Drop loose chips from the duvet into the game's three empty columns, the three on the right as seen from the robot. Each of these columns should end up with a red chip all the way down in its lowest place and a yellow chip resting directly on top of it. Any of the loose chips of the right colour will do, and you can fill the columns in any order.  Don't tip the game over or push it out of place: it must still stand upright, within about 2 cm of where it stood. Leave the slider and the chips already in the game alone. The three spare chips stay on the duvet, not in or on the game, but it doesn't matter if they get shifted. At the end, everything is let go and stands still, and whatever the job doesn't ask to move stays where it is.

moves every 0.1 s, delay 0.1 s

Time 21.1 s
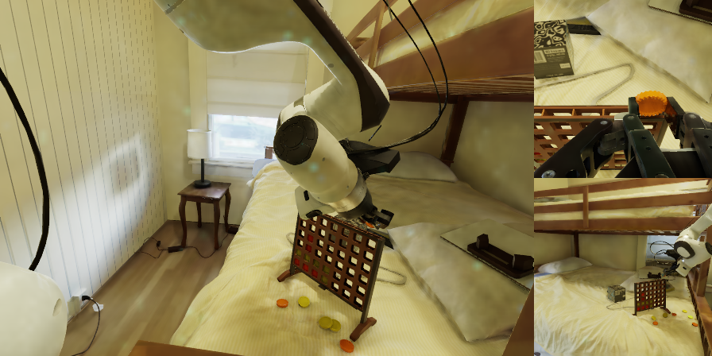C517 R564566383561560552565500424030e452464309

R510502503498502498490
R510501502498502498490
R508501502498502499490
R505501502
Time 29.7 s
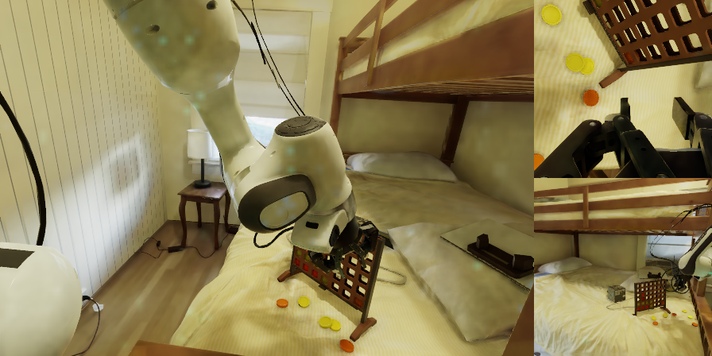C517 R549585364543586528587453513044e449461300

R503516501480479492500
R503517502480478492500
R504518503480478492500
R504519503480478492500
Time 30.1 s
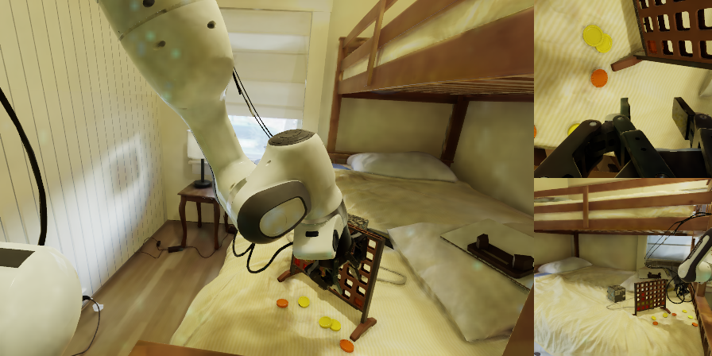C517 R547592361543588519580453539044e447463308

R505520503480478493500
R506520504480478493500
R506520505480478492500
R508520506480477492500
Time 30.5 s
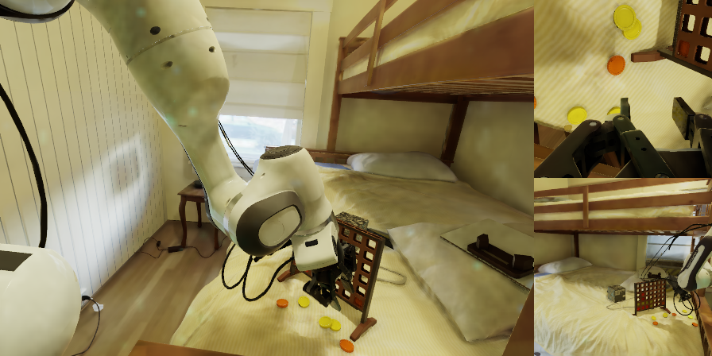C517 R545600359544589509568460562044e445467317

R509520508480477492500
R511519509480477491500
R512519511480477491500
R513519512481476490500
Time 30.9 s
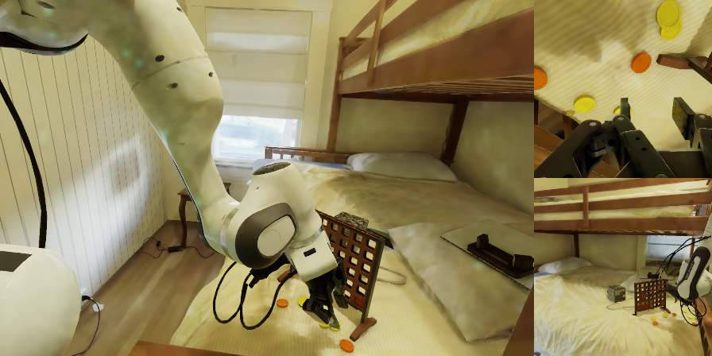C517 R543609355546589499552473581044e442473327

R514519514481476490500
R514521516481475491500
R515521518481475491500
R517521520482476491500
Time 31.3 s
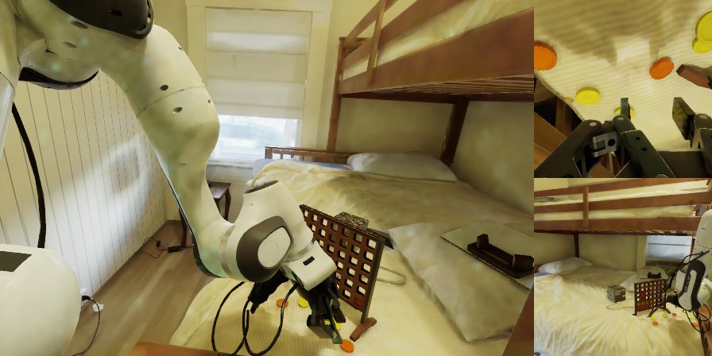C517 R544616353551585491534489593044e439482337

R518520522484478492500
R518517523486480493500
R517513524489483494500
R516510525492485495500
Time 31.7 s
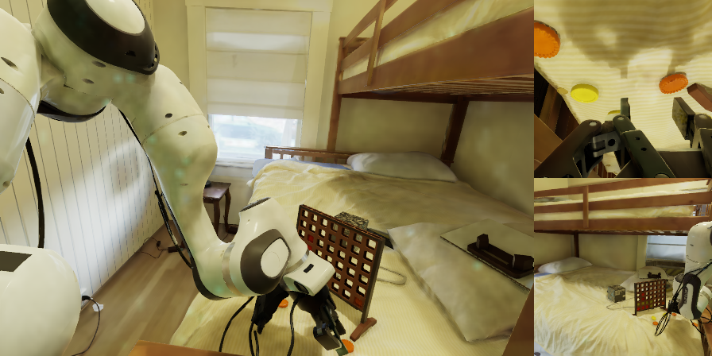C517 R547623353557581486518504598044e436492345

R514507525494487495500
R513506526495487496500
R512506525496488497500
R511506525496488497500
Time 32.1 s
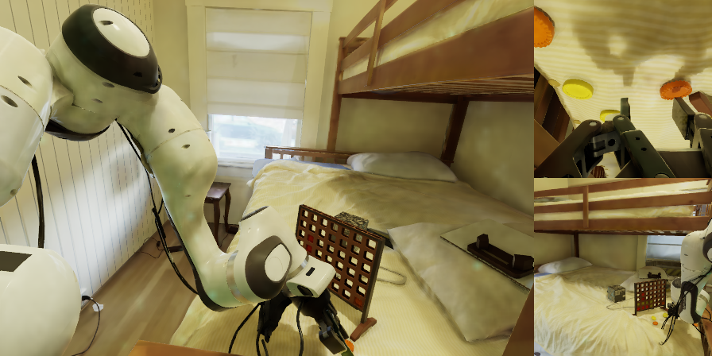C517 R549626353560578484511512599044e435498349

R510506525496489497500
R508504524498491498500
R506502524500492498500
R505500524501493499500
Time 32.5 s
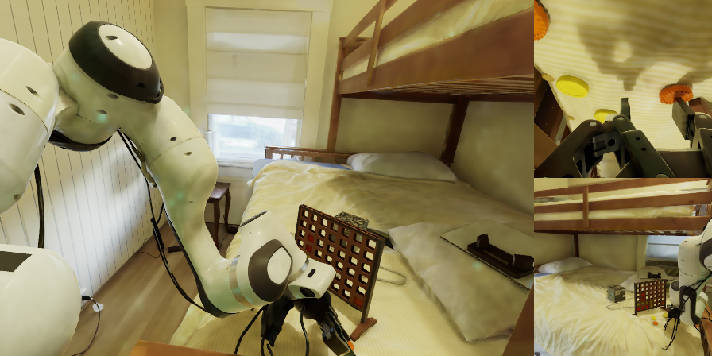C517 R551628354562576483506517598044e435502351

R504499523501493499500
R503498523502494499500
R503498523502494499500
R502499519501495500500
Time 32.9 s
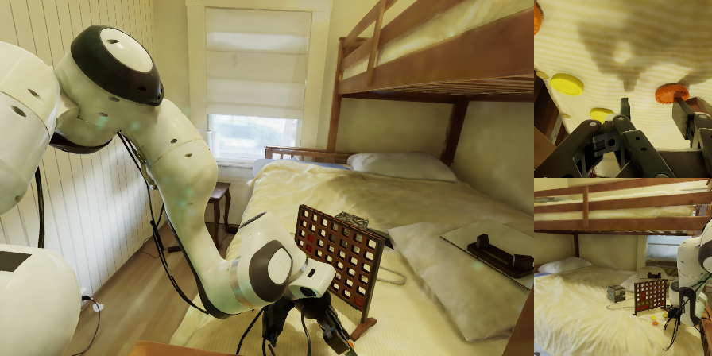C517 R551628356563576485504517599044e434503352

R502500513501497500500
R502500506
R502501501
R501501498
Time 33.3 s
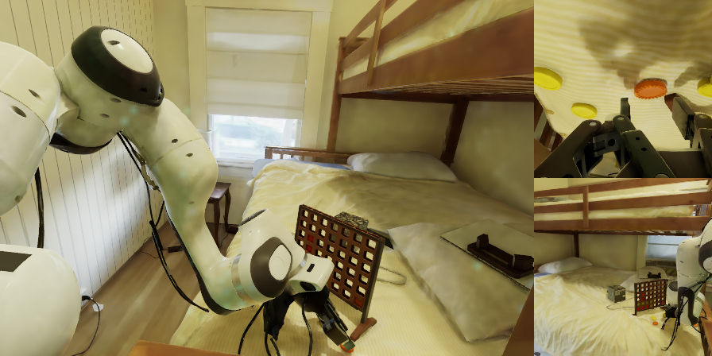C517 R552627360564576488501516599044e434503352

R500501498
hold
hold
hold
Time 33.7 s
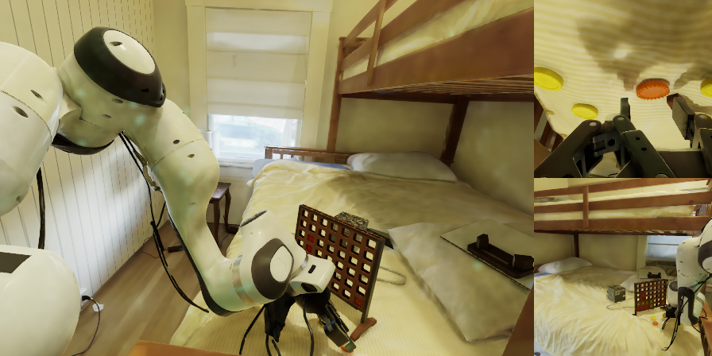C517 R552628360564576488501516599044e435504352

R499502501499500499500
R500505502
R500506502499500498500
R501508501
R502509500
R502508500
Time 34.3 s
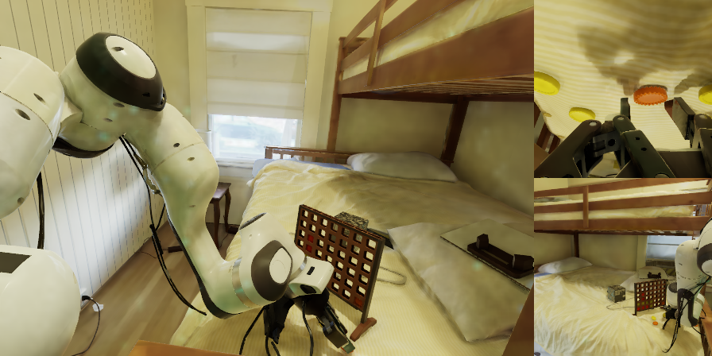C517 R552630360564576487499517599044e435505353

R502505500
R502503500
R502501500502502499500
R501500500502502499500
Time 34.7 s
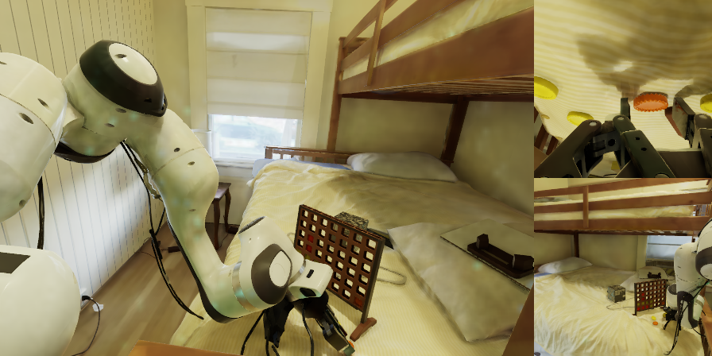C517 R552631360565575487498518598044e435507354

R501500500502503499500
R501500500502503499500
hold
hold
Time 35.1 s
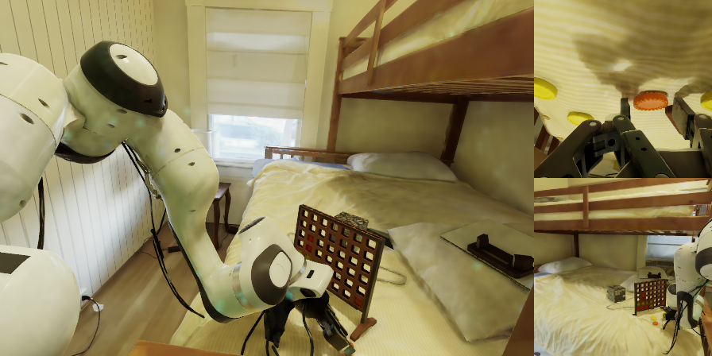C517 R552631360565575487500517599044e435507354

hold
hold
hold
hold
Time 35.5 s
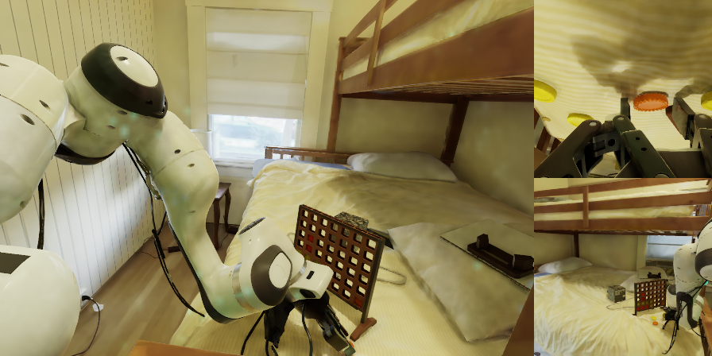C517 R553631360565575487501516599044e435508354

hold
R499500500499500500460
R499500500499500500460
R499500500499500500460
R499500500499500500468
